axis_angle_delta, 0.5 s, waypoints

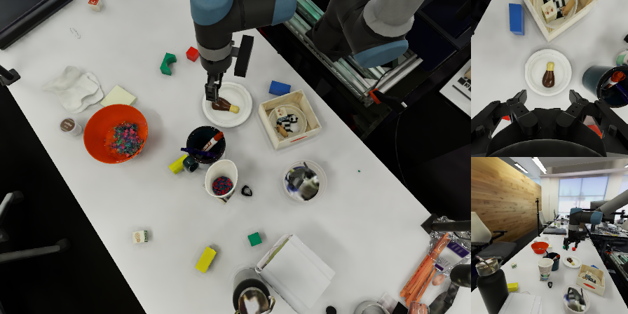R 431 -43 119, 0 0 -100, 77 64 0, 85. Camera 646 306 806, -18 -22 -96, -79 61 0

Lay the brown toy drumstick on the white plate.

done
